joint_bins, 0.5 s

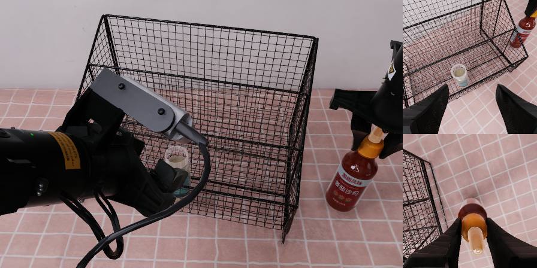R joints 14 95 -73 -6 63 40, 339 -219 155, 15 -3 -99, -38 -92 -3, 30. L joints -39 71 -44 -5 20 5, 269 71 203, 56 -44 -70, -64 -76 -4, 62. Camera 26 12 510, 69 1 -73, 0 -100 -2

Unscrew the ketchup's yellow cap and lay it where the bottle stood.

152 101 154 133 131 168 0 112 122 162 131 78 133 196
